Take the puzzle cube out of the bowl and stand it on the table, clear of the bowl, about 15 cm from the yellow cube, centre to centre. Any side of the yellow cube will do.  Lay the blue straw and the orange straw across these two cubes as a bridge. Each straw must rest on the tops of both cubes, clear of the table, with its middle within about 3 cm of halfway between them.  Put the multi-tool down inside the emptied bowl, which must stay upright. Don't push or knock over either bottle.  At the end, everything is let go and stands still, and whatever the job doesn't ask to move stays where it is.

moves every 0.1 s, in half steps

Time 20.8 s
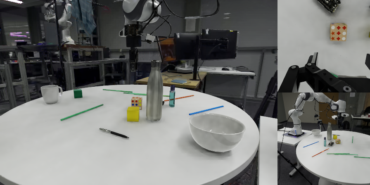C514 R492528458500600502491502400088e579430381

R525488476496496501500
R520510479496496499500
R517512486496496499500
R514506490
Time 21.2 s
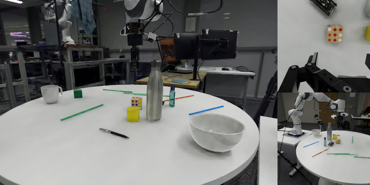C514 R494528456501600501491501400088e581428380

R511500495
R508496498
R504494499
R501496498
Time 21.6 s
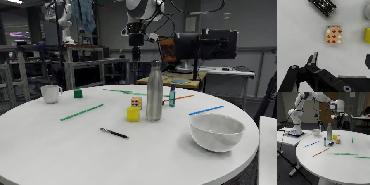C514 R495528455500600500492500400088e582427380

hold
hold
hold
hold
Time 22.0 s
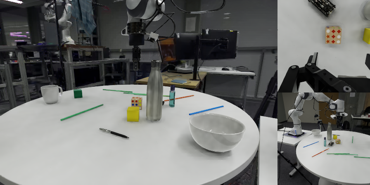C514 R495528455500600500492500400088e582427380

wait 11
R525504502500494500500
R550506502500490500500
R579510502500484500500
R600508497500482500500
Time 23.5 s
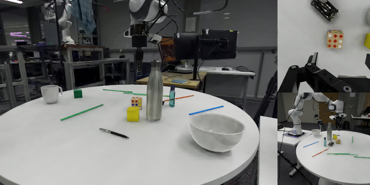C514 R500530457500600500497500400088e584426380

R613504490500480500500
R591496484500484500500
R591494478500482500500
R593496476502480500500
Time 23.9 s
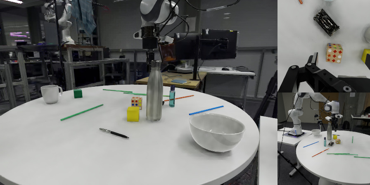C514 R513532457500600499505499400088e590421379

R603498475502478500500
R586498480502484500500
R590498481502484500500
R594502480502482500500
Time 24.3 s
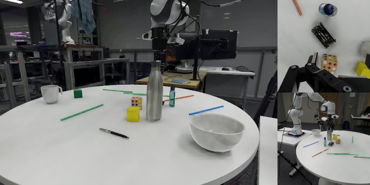C514 R524533455500600499513499401088e596416376

R602504480502480500500
R584502482502482500500
R586504482502484500460
R588506483502482501460
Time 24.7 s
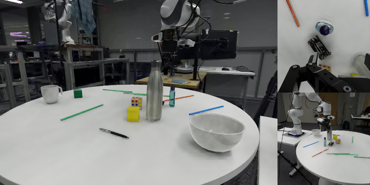C514 R536536454500600499520499402081e601413373

R599512483502482501460
R581506485502484501460
R583508484502486500460
R583512484502484500469
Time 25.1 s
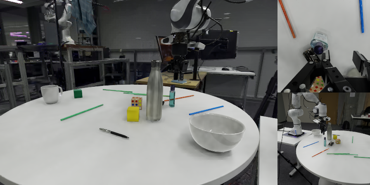C514 R548539453500600499527499404043e605411372

R591518484502484501479
R575512486502486501488
R577514488502486501500
R579516487502486501500
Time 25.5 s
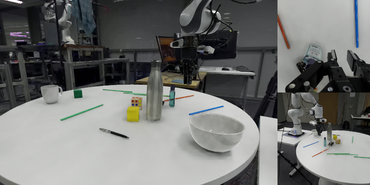C514 R559543452500600499533499405026e608410371

R587522487502486501500
R571516489502488500500
R572520491502488501500
R572524491502488501500
